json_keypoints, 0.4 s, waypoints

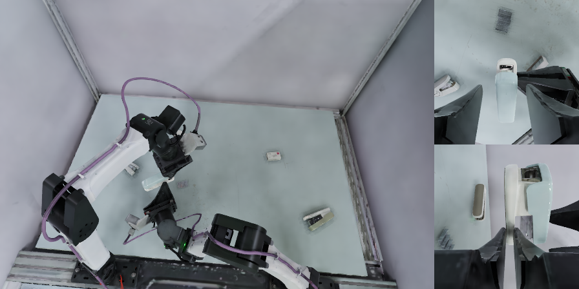R 267 161 106, 86 51 -1, 1 0 100, 9. L 307 139 168, 15 -21 -97, -85 -52 -2, 49. Camera -84 -28 938, 54 2 -84, 7 -100 2
{"right": {"points": [164.2, 99.4, 106.9, 267.2, 160.7, 91.4, 267.5, 160.5, 120.5]}, "left": {"points": [289.2, 165.1, 284.2, 277.8, 121.4, 167.8, 336.7, 157.2, 169.0]}}

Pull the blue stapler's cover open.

{"right": {"points": [164.2, 99.5, 106.8, 267.3, 160.7, 96.1, 267.5, 160.6, 116.1]}, "left": {"points": [288.4, 166.8, 264.5, 272.9, 122.8, 148.5, 333.2, 158.7, 148.1]}}
